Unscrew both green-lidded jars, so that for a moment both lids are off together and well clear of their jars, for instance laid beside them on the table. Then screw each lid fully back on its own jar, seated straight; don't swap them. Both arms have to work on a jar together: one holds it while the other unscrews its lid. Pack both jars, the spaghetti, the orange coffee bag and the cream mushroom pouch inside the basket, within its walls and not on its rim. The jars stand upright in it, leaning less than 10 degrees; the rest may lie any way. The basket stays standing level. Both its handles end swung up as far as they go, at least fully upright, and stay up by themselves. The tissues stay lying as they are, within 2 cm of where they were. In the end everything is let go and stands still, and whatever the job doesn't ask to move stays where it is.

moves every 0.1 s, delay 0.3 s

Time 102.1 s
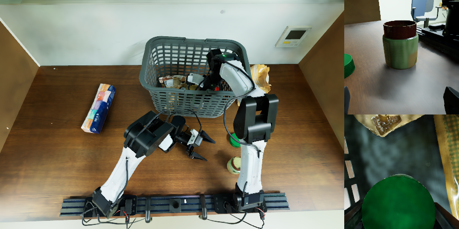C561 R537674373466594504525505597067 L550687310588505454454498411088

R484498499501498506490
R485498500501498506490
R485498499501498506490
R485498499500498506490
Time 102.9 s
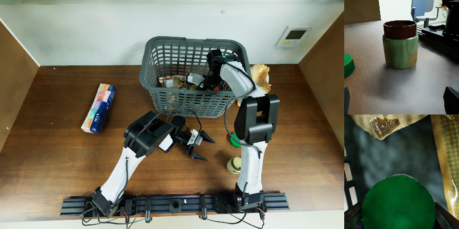C561 R536674373464593506525503597067 L550687310588505454454498411088

R493498499499499503490
R500498501
R504498502
R504497504
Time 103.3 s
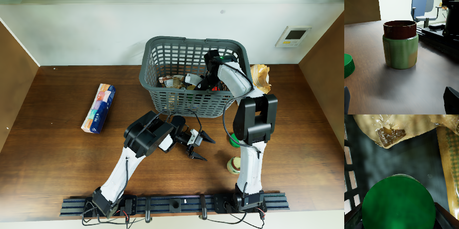C561 R533674372462592505522504597067 L550687310588505454454498411088

R504497504
R503497504
R502497503
R502498502
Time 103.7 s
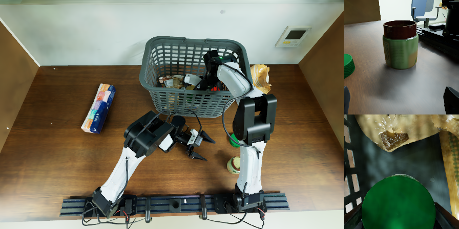C561 R532674372460592504522505597067 L550687310588505454454498411088

R502498502
R502498501
R501498501
R501498501
R500498501
R500498501
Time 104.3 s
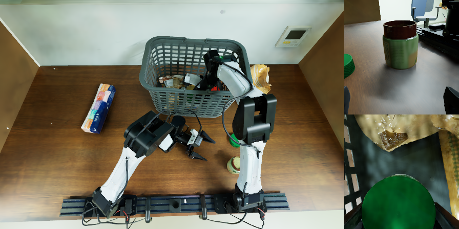C561 R532674372460592504522505597067 L550687310588505454454498411088

R500498501501500500514
R501499500501500500514
R501499500501500500511
hold
hold
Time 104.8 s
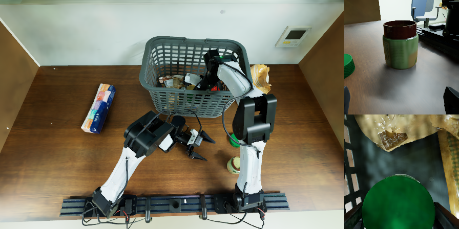C561 R532674372460592504522505597079 L550687310588505454454498411088

hold
R501488499
R501476499
R503461507503502501500
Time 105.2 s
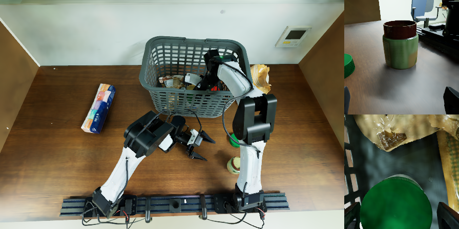C561 R532674373460592505522504597080 L550687310588505454454498411088

R504454516507504503500
R507454518508506504500
R508457517506507505500
R504473511503506504500
